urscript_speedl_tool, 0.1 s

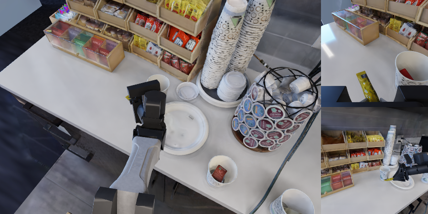R -74 660 415, -33 42 85, 94 6 34, 20. Camera 769, 0 85 53, 100 0 0

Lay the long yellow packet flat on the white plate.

speedl(in_tool([-0.042, 0.081, -0.114, -0.30, -0.07, 0.13]), a=5)
rq_move(207)
